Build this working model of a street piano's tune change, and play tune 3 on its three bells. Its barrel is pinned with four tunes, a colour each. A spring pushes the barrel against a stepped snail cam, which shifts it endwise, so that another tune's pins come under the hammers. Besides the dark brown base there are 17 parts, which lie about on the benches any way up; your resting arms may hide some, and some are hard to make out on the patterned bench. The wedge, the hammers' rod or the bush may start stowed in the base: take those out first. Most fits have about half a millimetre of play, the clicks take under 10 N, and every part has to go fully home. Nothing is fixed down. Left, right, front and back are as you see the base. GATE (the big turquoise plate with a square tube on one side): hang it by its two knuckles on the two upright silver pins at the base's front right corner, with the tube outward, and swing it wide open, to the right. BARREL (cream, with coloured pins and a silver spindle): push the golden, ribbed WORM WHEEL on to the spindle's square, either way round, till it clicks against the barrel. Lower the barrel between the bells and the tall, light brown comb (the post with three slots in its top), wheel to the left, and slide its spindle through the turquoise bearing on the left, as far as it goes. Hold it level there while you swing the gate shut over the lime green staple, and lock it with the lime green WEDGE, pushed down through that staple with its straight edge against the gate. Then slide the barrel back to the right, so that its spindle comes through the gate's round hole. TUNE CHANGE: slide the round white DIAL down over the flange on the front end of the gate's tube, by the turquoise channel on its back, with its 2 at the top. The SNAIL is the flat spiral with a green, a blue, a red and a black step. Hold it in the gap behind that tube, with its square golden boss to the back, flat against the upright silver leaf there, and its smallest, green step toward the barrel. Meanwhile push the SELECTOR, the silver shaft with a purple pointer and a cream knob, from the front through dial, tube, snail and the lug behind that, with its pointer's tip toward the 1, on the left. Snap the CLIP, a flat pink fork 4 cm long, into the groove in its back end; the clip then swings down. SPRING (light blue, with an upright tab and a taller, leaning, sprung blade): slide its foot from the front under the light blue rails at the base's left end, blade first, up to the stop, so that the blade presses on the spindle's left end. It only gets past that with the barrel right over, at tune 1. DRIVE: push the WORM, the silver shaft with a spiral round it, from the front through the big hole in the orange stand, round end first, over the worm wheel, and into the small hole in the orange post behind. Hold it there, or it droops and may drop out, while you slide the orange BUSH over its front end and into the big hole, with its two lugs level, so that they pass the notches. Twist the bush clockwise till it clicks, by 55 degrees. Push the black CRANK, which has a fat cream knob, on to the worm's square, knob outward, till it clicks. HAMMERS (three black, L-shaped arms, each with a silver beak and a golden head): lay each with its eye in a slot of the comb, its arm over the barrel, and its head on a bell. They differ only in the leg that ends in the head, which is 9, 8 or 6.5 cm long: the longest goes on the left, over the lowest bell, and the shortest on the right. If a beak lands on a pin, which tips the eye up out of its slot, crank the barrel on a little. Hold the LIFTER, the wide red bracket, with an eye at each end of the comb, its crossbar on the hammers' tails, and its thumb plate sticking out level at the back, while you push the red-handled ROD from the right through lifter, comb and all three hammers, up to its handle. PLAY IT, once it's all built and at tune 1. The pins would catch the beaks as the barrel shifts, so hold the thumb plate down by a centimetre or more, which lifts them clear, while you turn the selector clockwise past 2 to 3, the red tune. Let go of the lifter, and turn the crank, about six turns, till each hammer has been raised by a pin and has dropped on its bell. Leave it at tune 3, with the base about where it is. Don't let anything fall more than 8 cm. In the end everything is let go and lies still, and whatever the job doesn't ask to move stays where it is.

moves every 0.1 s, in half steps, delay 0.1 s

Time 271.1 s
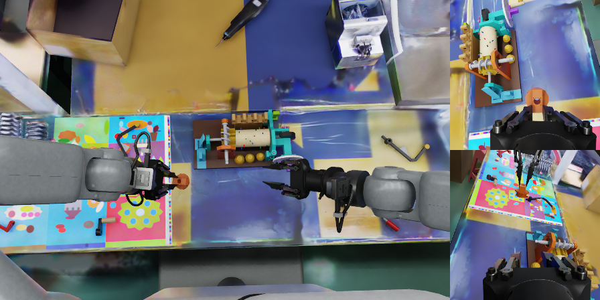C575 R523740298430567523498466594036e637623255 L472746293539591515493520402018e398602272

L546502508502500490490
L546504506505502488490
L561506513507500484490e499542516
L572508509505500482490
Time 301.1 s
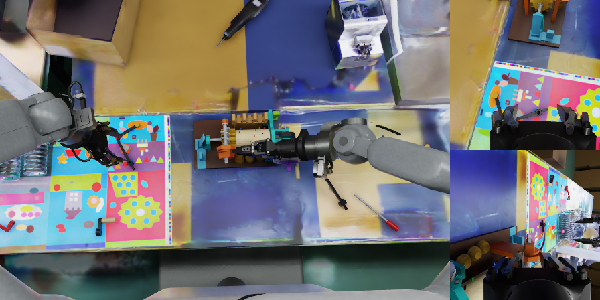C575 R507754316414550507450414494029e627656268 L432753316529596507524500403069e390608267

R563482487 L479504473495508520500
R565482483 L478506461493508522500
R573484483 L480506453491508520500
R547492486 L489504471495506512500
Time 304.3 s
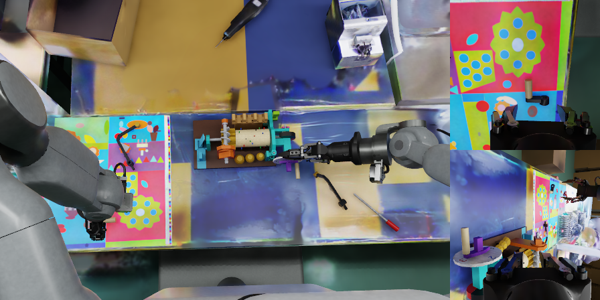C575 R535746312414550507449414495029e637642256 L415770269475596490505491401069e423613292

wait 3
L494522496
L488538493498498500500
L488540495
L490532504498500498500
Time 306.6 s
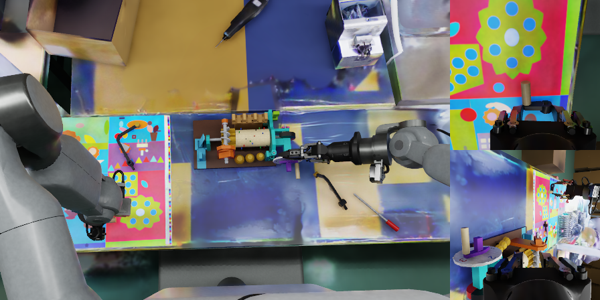C575 R535746312414550507449414495029e637641256 L411784266475596488506489401048e423626294

hold
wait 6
L500470500
L502440500
L522426503504510496490
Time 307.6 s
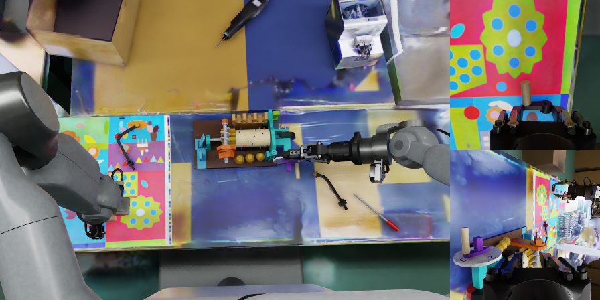C575 R535746312414550507449414495029e637641256 L411780267476596489506490401048e422622293

L542428508508520490490
L560438509513524487490
L566450511515528485490
L568460509515528485490
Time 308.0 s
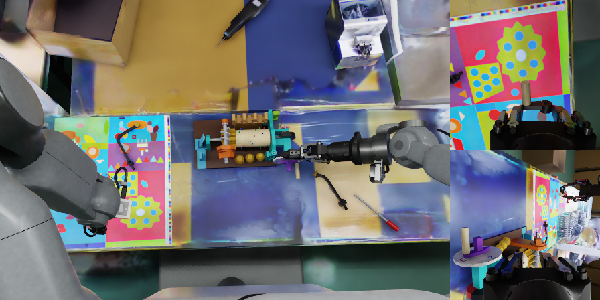C575 R535746312414550507449414495029e637641256 L421767272483598502490500400048e423608291

L564466511515526487490e495474488
L542480502506516492490e488486489
L544486506508518490490
L557484517515526487490
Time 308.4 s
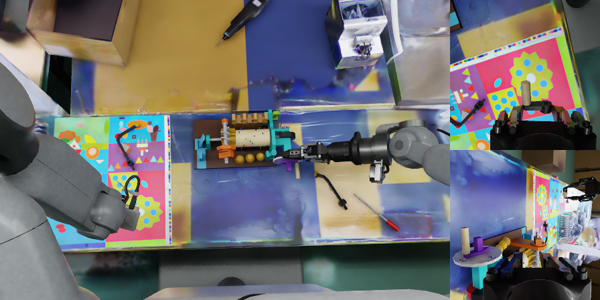C575 R535746312414550507449414495029e637641256 L432762276493599514474511404048e423603289

L540488504508516490490
L542492506508516490490
L557492517515526487490
L538496502506518492490
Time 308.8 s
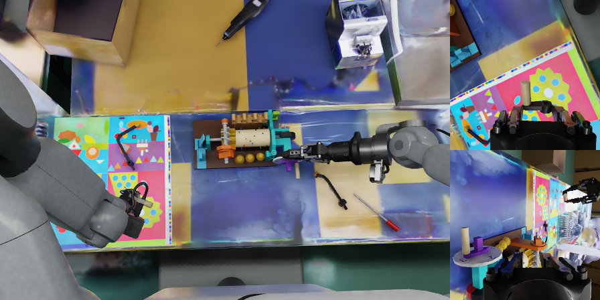C575 R535746312414550507449414495029e637641256 L442759280505597524461524411048e424603289

L538498500506516492490e494512502
L559496515515526487490e494518504
L540498504508516490490
L538500504508516492490
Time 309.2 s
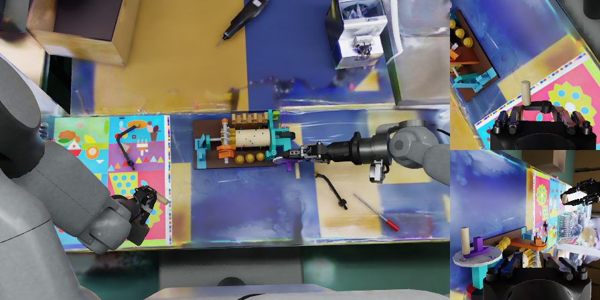C575 R535746312414550507449414495029e637641256 L452758283517594531451535420048e424605290

L557498515515526487490
L538500506506516492490
L534502508508516492490
L557498517515526487490e500524508
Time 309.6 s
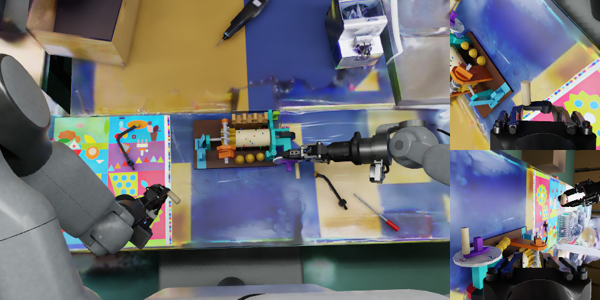C575 R535746312414550507449414495029e637641256 L462757286528589535443545431048e426608291

L534502508508516494490e494518504
L535502514510514492490
L557500517515526487490
L538502510508518492490
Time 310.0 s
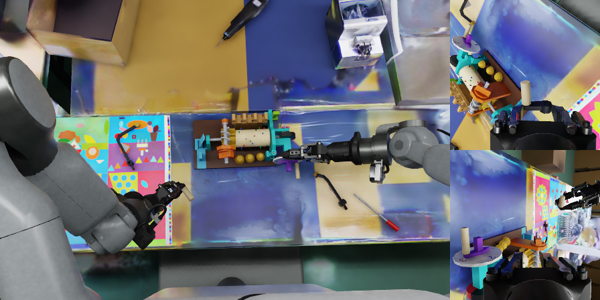C575 R535746312414550507450414495029e637641256 L472757289541583538438556445048e426612293

L536502512508516492490e496520504
L557500517515524487490e494528506
L535502514510514492490
L537502514510516492490
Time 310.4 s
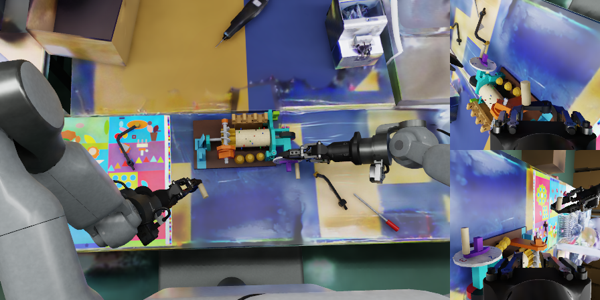C575 R535746312414550507450414495029e637641256 L481756293553576538436565459048e427616294

L559498519515526487490
L537502514510516490490e492522502
L537502516510516492490e484524499
L551500518515522489490
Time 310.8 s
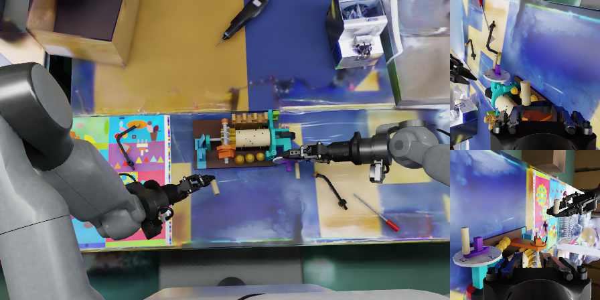C575 R535746312414550507450414495029e637641256 L490756296564568535436573474048e428620295

L539500516510516490490
L530504511508514494490
L535502514508516492490e488522499
L535504516508514492490e480524497
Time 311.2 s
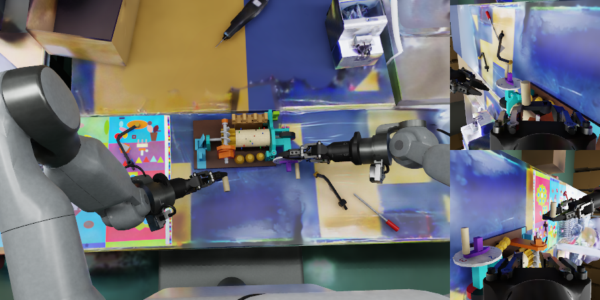C575 R535746312414550507450414495029e637641256 L499755299573561531439579489048e429623296

L523504517508508494490
L514502507504506496490
L506508508
L504512510e480514495
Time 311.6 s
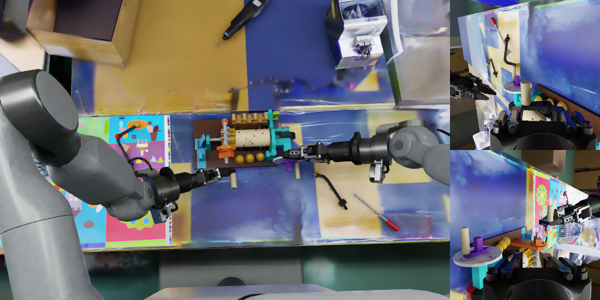C575 R535746312414550507450414495029e637641256 L503755302577556529442581496048e427627296

L504512510e474516493
L502508510
L502508506
L502508506
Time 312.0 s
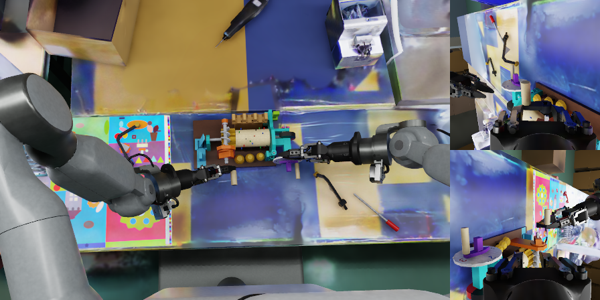C575 R535746312414550507450414495029e637641256 L503757304577556529442581496048e424629295

L502510506500502500490
L504508506e484512495
L502506502e480512493
hold
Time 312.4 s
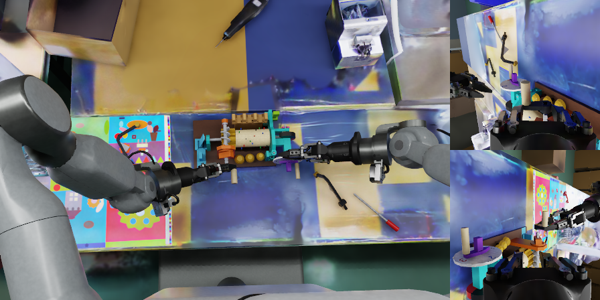C575 R535746312414550507450414495029e637641256 L504758305578556528442581497048e423630295

hold
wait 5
L500500504502500502490
L500502508504500504490
L502500510
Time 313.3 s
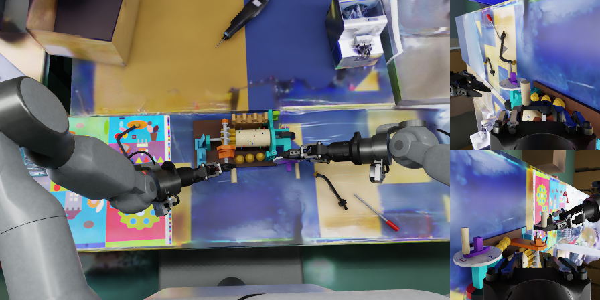C575 R535746312414550507450414495029e637641256 L503759306577557529441581497048e422630294

L502498508502500502490
L500498508
L500496504e492498496
L500496502e490498496
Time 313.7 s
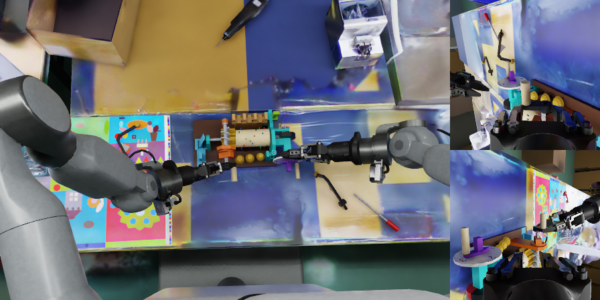C575 R535746312414550507450414495029e637641256 L504759307576558530440580498048e423630295

hold
hold
hold
hold
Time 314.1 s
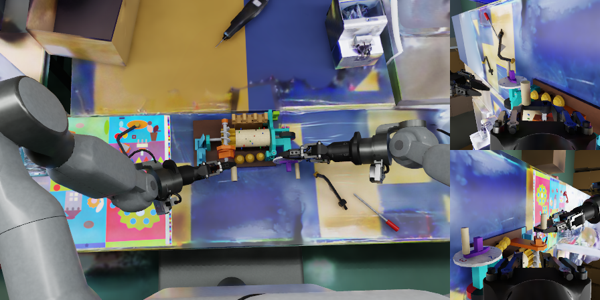C575 R535746312414550507450414495029e637641256 L504759307576558530440580498048e422630294

hold
L500500502
L502500502
hold
hold
hold
hold
L500498502500500502490
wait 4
